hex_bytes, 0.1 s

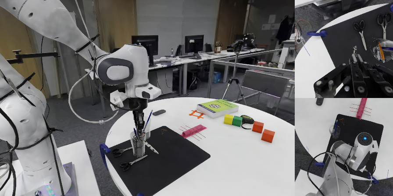R -47 376 571, -2 100 -2, -22 1 97, 5. Camera 579, -1 37 93, 100 3 0

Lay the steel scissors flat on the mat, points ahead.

7FA8028AE800800800FFF
